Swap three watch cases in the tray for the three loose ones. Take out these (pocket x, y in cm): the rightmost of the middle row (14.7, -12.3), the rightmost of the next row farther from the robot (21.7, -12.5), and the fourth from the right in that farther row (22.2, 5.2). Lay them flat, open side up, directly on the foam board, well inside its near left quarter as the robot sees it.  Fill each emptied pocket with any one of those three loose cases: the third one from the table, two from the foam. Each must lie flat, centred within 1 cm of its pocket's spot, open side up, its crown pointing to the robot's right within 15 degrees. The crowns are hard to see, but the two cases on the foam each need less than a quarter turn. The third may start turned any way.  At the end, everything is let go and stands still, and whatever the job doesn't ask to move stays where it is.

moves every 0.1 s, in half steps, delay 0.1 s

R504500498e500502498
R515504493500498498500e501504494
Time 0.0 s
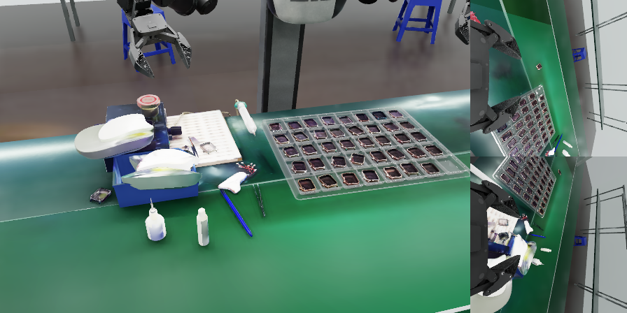C537 R461600464547559434418501442093e470581579 L678600515491559420401502513093e618581614

R530508485501494494500e501508486
R547510477501490492500e502514476
R563512470501488490500e503518468
R582514466501484486500e506520462
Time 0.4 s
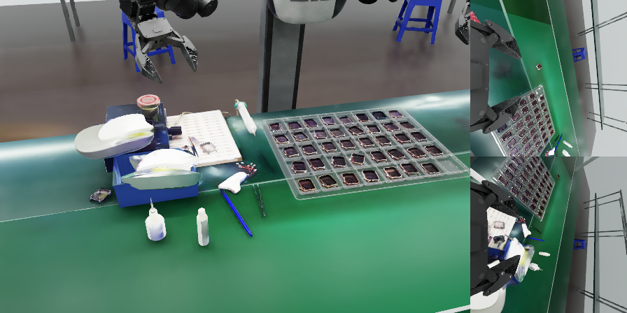C537 R468602461552557437421505439093e470582576 L678600515491559420401502513093e618581614

R596514463501482486500e506522456
R610512461501478486500e507522448
R624510462503474486500e508524442
R636508466503472486500e509524435
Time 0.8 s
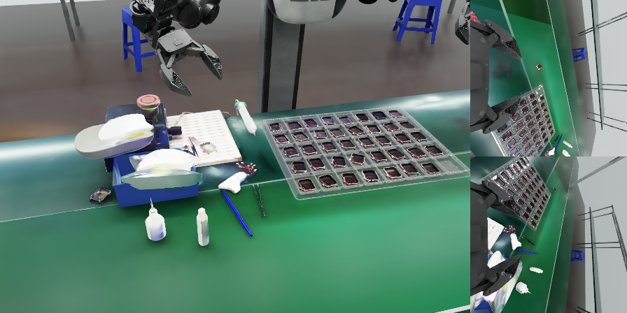C537 R487605454565553446430513429093e471586568 L678600515491559420401502513093e618581614

R646502469503468488500e513522431
R653500477505466490500e513520427
R660494486503464492500e514516423
R663494498502462496500e516512423
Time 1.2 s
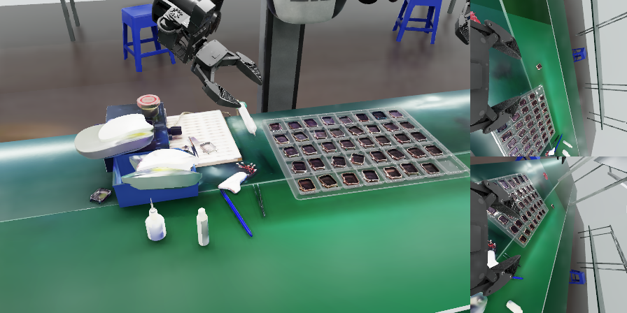C537 R516606449578550463448520417093e474590554 L678600515491559420401502513093e618581614

R660496510504460500500e516508419
R657496520504458504500e517504415
R650498531501458508500e519500415
R638504542501458512500e518494417
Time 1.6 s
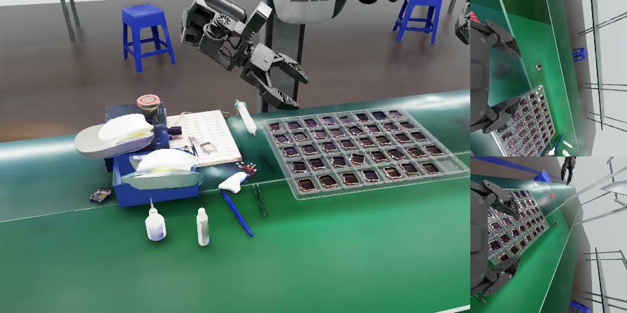C537 R547606452585552486472522407093e477592539 L678600515491559420401502513093e618581614

R623512553500458518500e518490419
R605520557498458522500e516486421
R588528559495460526500e516482425
R568538559493464529500e513478429
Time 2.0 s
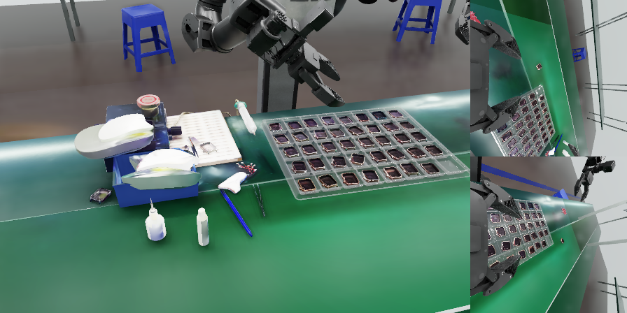C537 R570610462577563509496520402093e480590523 L678600515491559420401502513093e618581614

R550546557491466533500e513476431
R529554553490468535500e511472435
R509558545488470537500e508470437
R491562533486474539500e506468440
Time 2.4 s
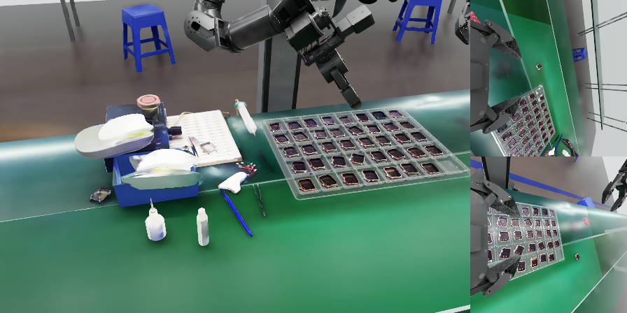C537 R578620473557579520514515402093e482585510 L678600515491559420401502513093e618581614

R474564523486476539500e506466444
R461562512484480539500e503466450
R448560501482482538500e501466454
R440556494482484536500e498466458
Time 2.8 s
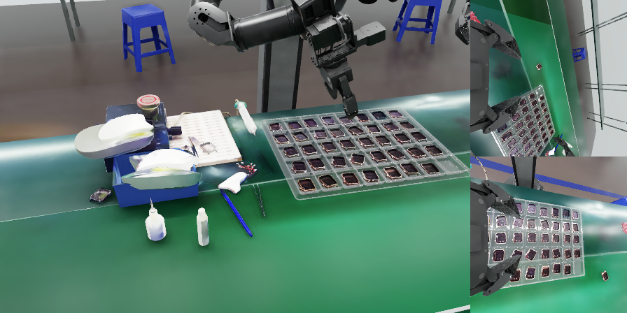C537 R572633477531593518525510404093e483579500 L678600515491559420401502513093e618581614

R431552483482488536500e498466462
R428544477482490534500e497468466
R428536473483490530500e495468469
R431530471485492529500e495470471
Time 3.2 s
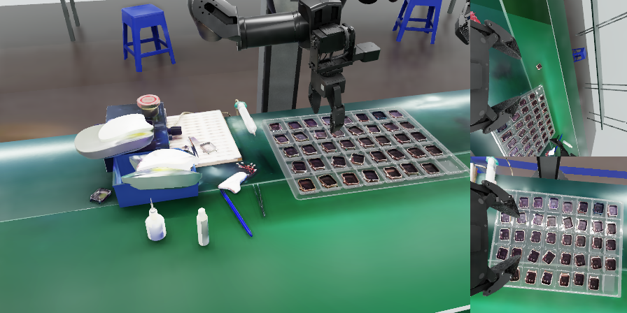C537 R559643474507599508531505405093e483573493 L678600515491559420401502513093e618581614

R435524469485494525500e496474476
R441518470486496523500e496476479
R446512472488496519500e496480483
R458508478490496515500e495484487
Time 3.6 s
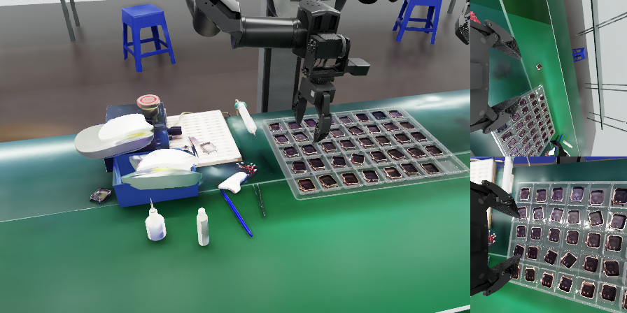C537 R547647468490599498534502406093e482568488 L678600515491559420401502513093e618581614

R468506483493498509500e495488491
R481504490497500506500e496492496
R490500495e498496498
hold
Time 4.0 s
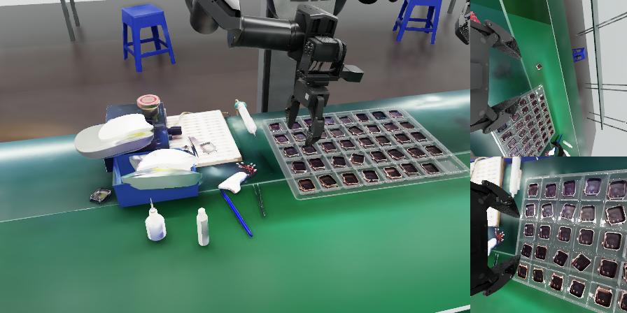C537 R541648465484599494535500406093e481566487 L678600515491559420401502513093e618581614

hold
hold
hold
R500504500500500496460
R500510500501502494460
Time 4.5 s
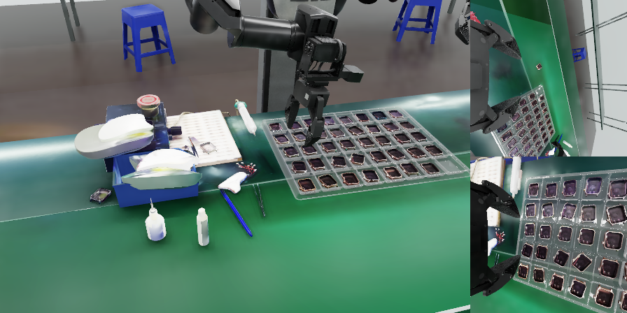C537 R541648465484599494535500406091e481566487 L678600515491559420401502513093e618581614

R498516502503502492460
R498516502505502492460
R496516502505504492460
R498516502503504492465
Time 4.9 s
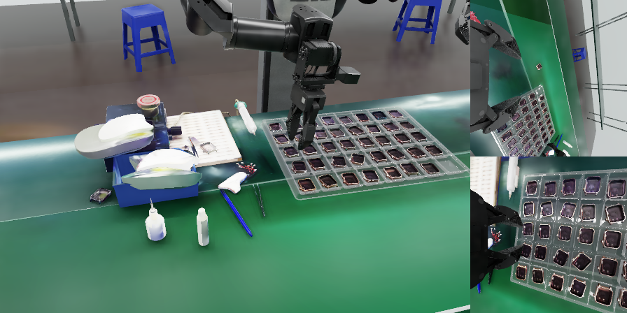C537 R541651465489599496534500406040e477568490 L678600515491559420401502513093e618581614

R498516502503502492478
R498516502503502492490
R498514502503504492500
R498514504505504492500
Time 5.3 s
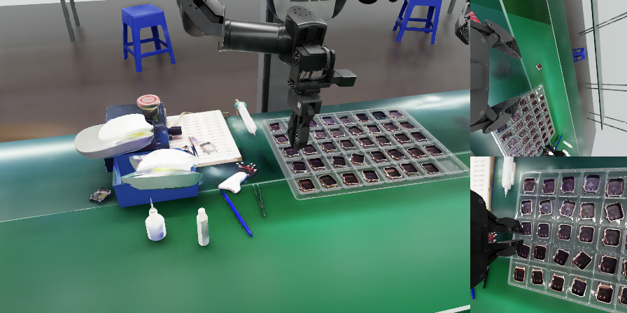C537 R540654464494600497532499405012e474570493 L678600515491559420401502513093e618581614

R498516502505502490500
R496516500503502490500
R496514502
R498510502
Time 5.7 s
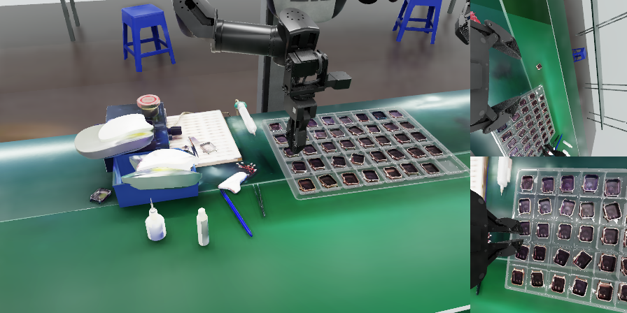C537 R540656465500600500531500405011e471572496 L678600515491559420401502513093e618581614

R502512502
R500514500
R502514502
R500512502
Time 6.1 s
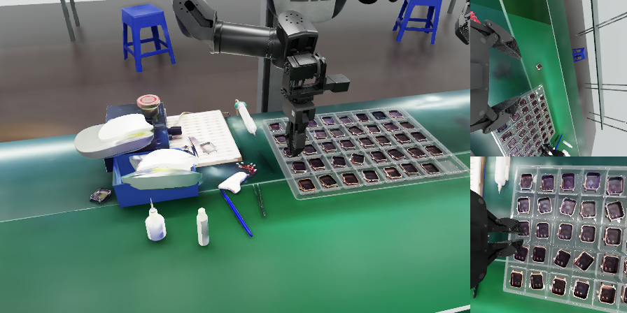C537 R540658465500600500531500405011e471572497 L678600515491559420401502513093e618581614

R502508502500500500489
R500506500500500500489
R502502500500500500494
hold
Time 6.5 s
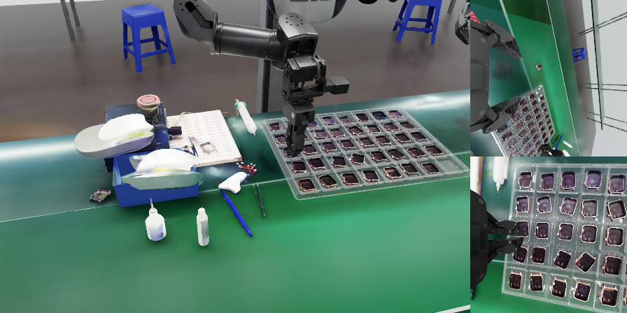C537 R540660465500600500531500405002e471573498 L678600515491559420401502513093e618581614

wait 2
R500490500
R500480500
R500470500
R500468498
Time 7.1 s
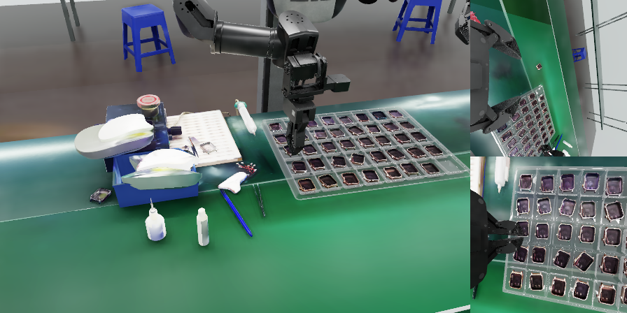C537 R540657465500600500531500405002e471572497 L678600515491559420401502513093e618581614

R500468498
R500468498
R500466498
R502470498
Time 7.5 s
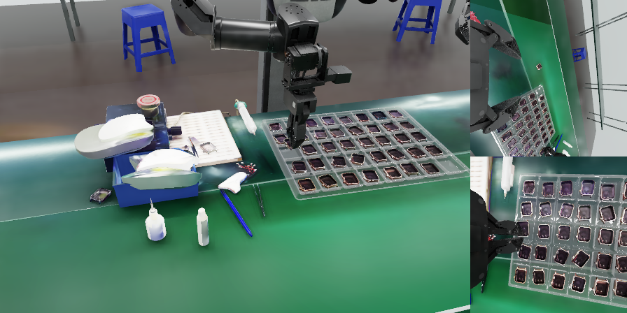C537 R540651465500600500531500405002e470570495 L678600515491559420401502513093e618581614

R502484496
R500494498
hold
hold
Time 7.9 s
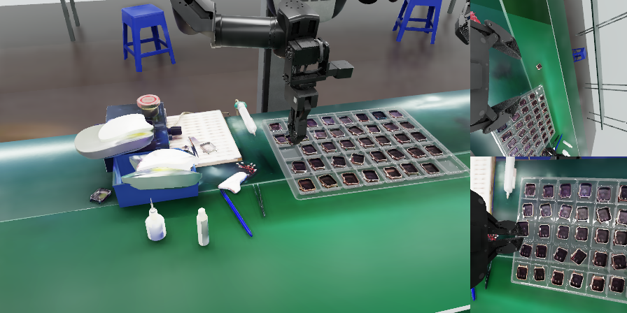C537 R540649465500600500531500405002e469568494 L678600515491559420401502513093e618581614

R490498501e490494499
R463498504498494502498e466482501
R431500511494488503498e437464506
R405498525495484506498e412446513
R391494545498484504498e401432522
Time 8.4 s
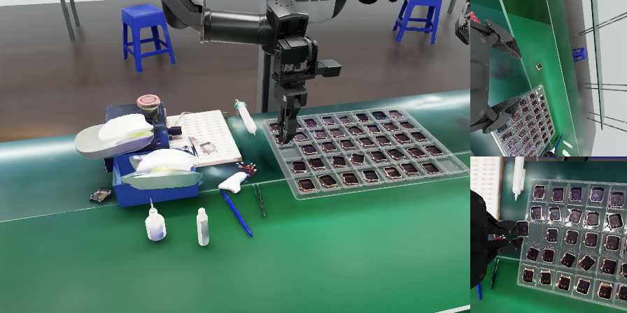C537 R531649466499600498536498407002e460563495 L678600515491559420401502513093e618581614

R391486559500486502498e398424534
R400482576504490500498e405422543
R420478578504494496498e421428544
R441478568504498496498e440440540
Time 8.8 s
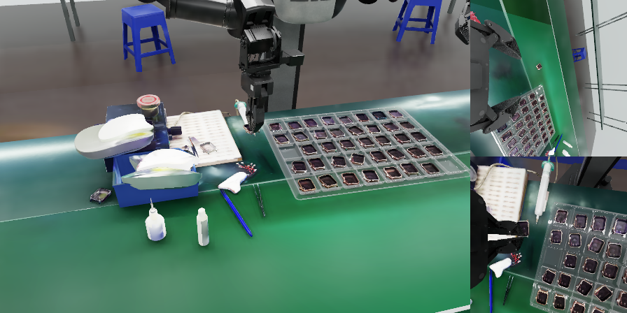C537 R510647479498600498544499410002e442550501 L678600515491559420401502513093e618581614

R467484545504498496498e465462527
R490492519e487484511
R498496502
hold
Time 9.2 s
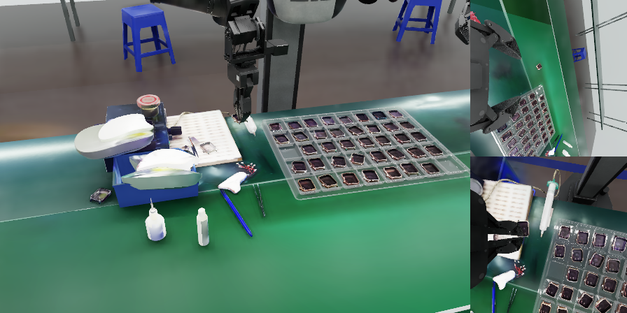C537 R504644486500600500544500410002e435542507 L678600515491559420401502513093e618581614

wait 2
R489502505500500502498e496496504
R454512513500502504498e480476520
R411522527499506506498e461452544
R377524546501510506498e449434567
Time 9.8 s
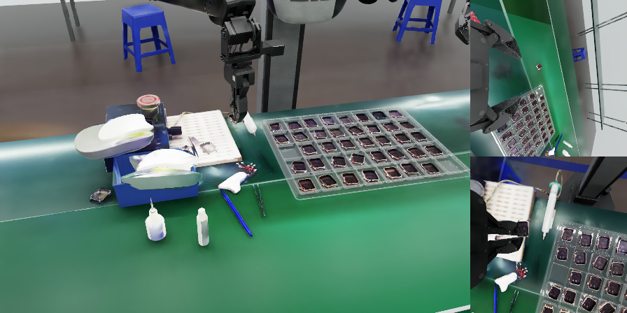C537 R499646488499600499544500410002e432539510 L678600515491559420401502513093e618581614

R371522565502516504498e449424585
R380514578502522502498e456426594
R403508585502522498498e469432591
R432504572502522496498e480448582
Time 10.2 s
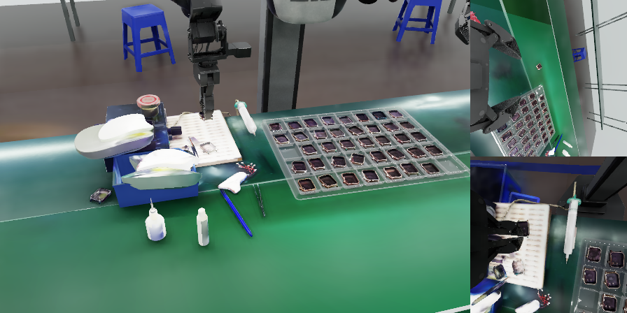C537 R475649500498600499533500406002e423525525 L678600515491559420401502513093e618581614

R464500543500516496498e491470553
R488498515500506498498e496488522
R498500504
hold
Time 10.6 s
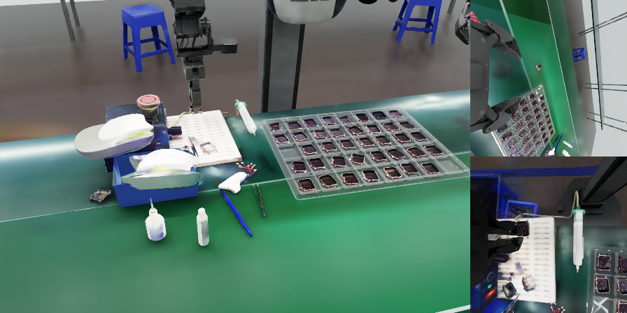C537 R468649508500600500525500403002e421519535 L678600515491559420401502513093e618581614

hold
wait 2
R496510496
R493522493
R491528493
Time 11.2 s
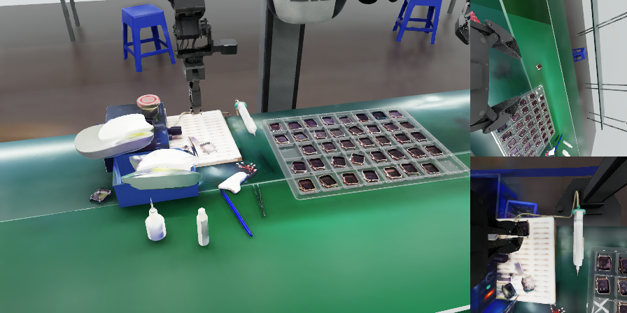C537 R468651507500600500525500403002e421520534 L678600515491559420401502513093e618581614

R494520497
R498512498
R500512500
R500512500
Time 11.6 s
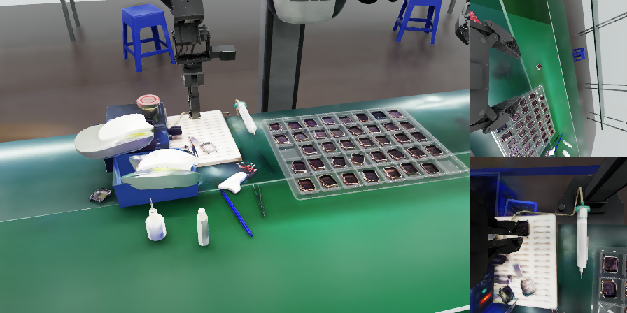C537 R467654506500600500525500403002e422522532 L678600515491559420401502513093e618581614

R500512502
R500512500
R498508500500502500514
R498504502500502500510
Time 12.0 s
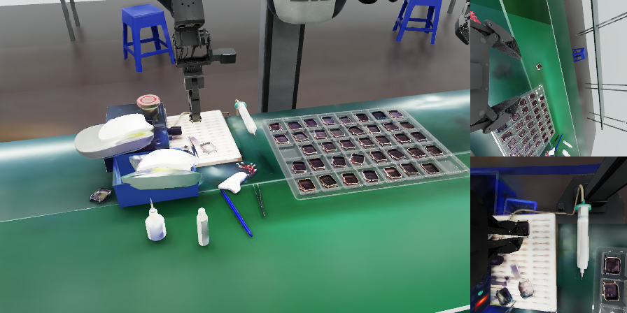C537 R468657506500600500525500403003e422523530 L678600515491559420401502513093e618581614

R498500500500500500508
hold
hold
hold
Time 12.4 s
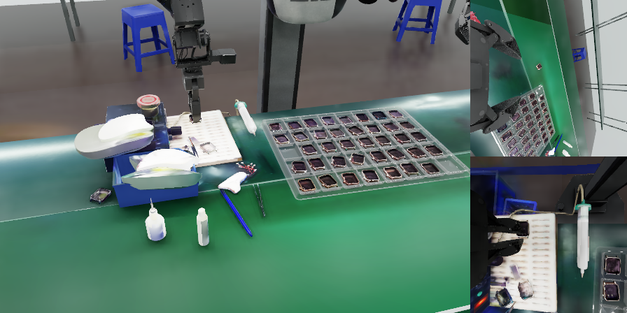C537 R468657506500600500525500403011e422523530 L678600515491559420401502513093e618581614

hold
R500490500
R500478500
R502470500
R502470498
R504470498
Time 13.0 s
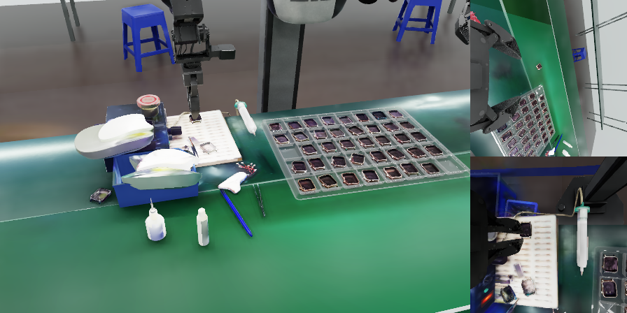C537 R467653507500600501525501403011e421521533 L678600515491559420401502513093e618581614

R504470498
R504468498
R502472498
R502484498
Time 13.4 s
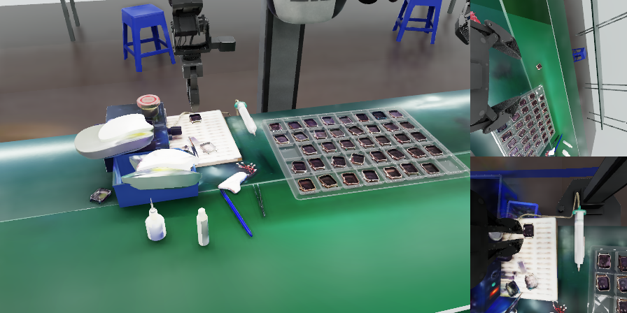C537 R467647507500600501525501403011e421517537 L678600515491559420401502513093e618581614

R502496498
hold
hold
R506504482500494500500e501508486
R518516440500482498500e504526456
